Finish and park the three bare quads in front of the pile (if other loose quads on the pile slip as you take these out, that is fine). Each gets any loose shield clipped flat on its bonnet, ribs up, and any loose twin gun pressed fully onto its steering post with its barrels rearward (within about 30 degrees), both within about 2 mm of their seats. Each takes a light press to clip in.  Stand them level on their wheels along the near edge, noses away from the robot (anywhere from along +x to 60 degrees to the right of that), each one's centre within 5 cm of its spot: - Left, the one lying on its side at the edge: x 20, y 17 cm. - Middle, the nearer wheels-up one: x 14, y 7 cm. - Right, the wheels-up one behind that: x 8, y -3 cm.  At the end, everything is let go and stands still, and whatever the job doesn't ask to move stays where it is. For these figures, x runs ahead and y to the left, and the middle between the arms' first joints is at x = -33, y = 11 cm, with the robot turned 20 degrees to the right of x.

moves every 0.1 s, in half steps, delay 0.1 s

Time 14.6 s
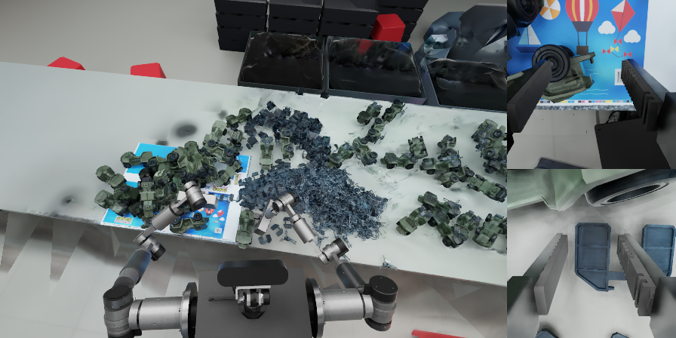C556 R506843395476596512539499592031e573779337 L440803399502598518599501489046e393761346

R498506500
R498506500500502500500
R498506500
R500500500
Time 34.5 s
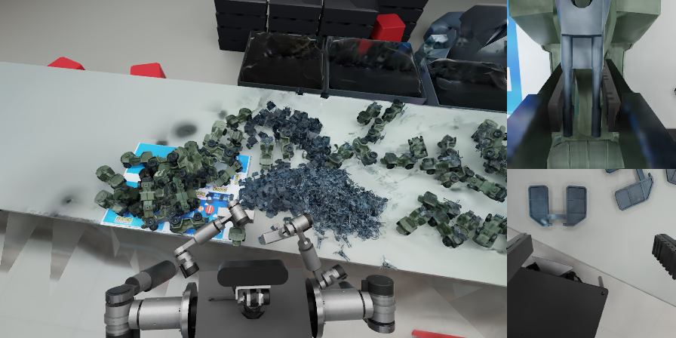C556 R527822371492597525595500530076e571791315 L479823391503598518599499489018e428772335

L425524502
L461548500
L486540499
L494528499
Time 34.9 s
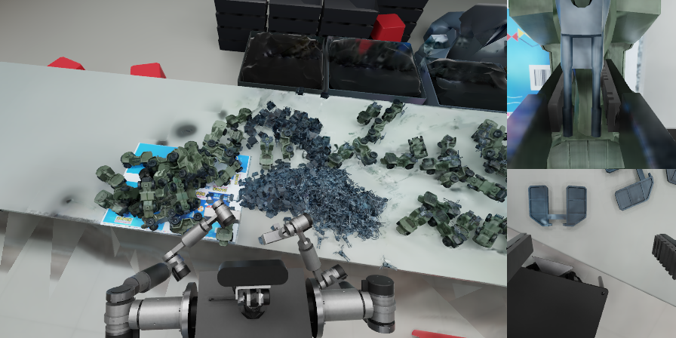C556 R527822371492597525595500530076e571791315 L465828391502599517599500490018e419777332

L500514500
hold
hold
hold
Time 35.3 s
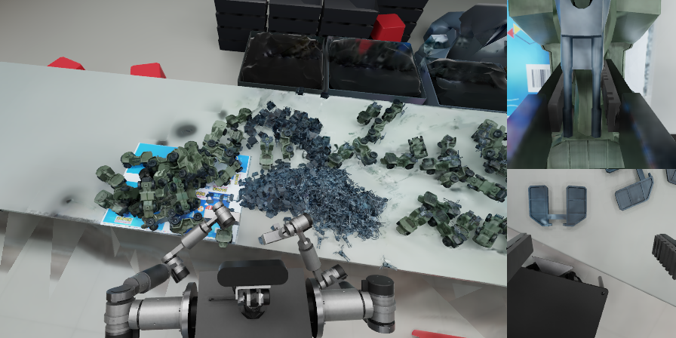C556 R527822371492597525595500530076e570791315 L465831391502599517599500490018e418778331

R485512502 L500498502500502500527
R470522503 L500498500500502500527
R462530505 L499478496500500500521
R455536505 L500458494500500500508
R467552510500500498500 L491432487506504508500
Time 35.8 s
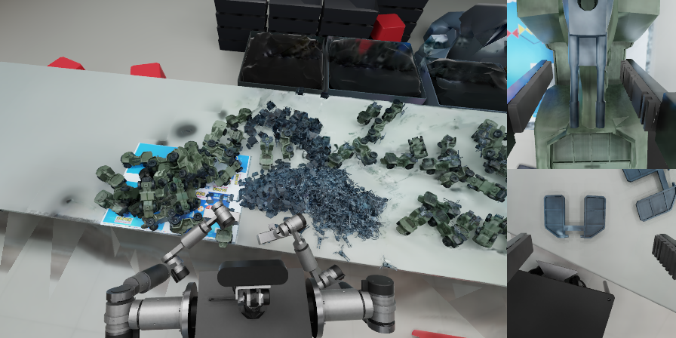C556 R520826373491596526595501530076e568791314 L464828391502599517599500489044e418778332

R480566516 L482412481511510515500
R490558514 L456432479527522533494
R496546509 L434456475541534551494
R499524506 L425474471545540561492e489556437
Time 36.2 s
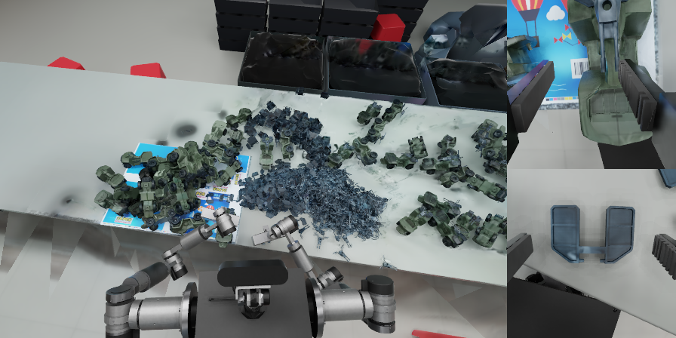C556 R515838375492596526595500531076e567792312 L458812387487593533595521478041e418778331

R500506502 L420480472548540564494e522608345
L424504466548538562494
L414526458553542569500e465606219
L404552453557546576500e378568257
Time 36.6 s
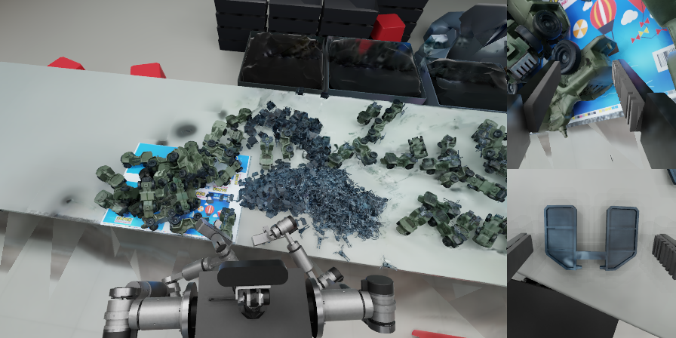C556 R515841376492596525595500530076e568792312 L443811383467567567570565471033e414793307

L406574448558548581500e320520331
L427590455546544569500
L432592468542538562500
L444568502532528545500e445486497
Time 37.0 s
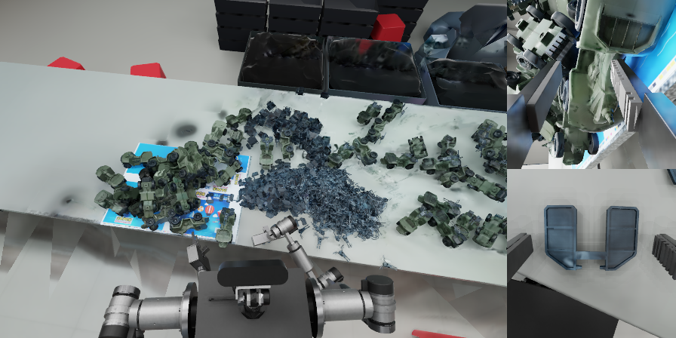C556 R515841376492596525595500530076e568792312 L426826374471516594519598490032e387798277

L457544532519518530500e484494506
L475520541509508515500
L486504546
L493498527
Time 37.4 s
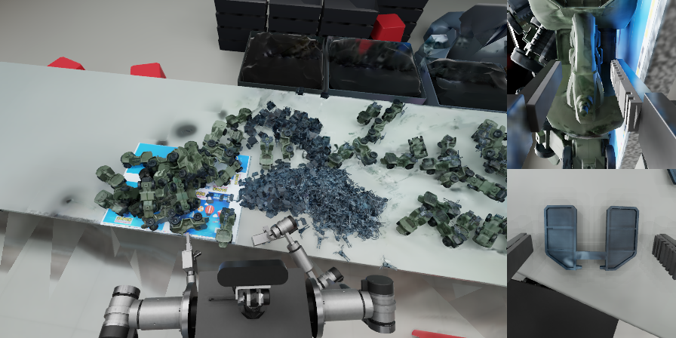C556 R515841376492596525595500530076e568792312 L418835380481499598500600501032e381796279

L498498508e505502489
Le504502484
hold
hold
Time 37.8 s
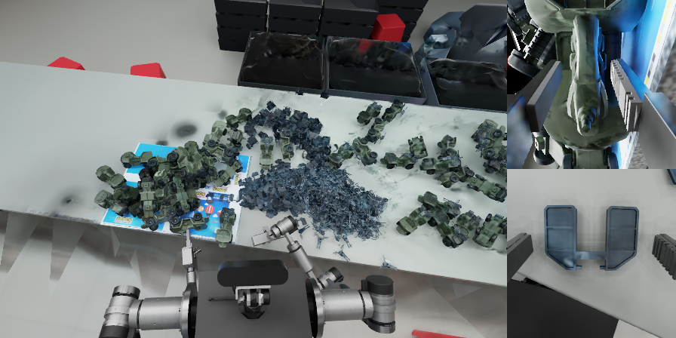C556 R515841376492596525595500530076e568792312 L417834383480498598500600502032e382797279

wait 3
R500510502
R497522503
R498520501
R498514501500500502500
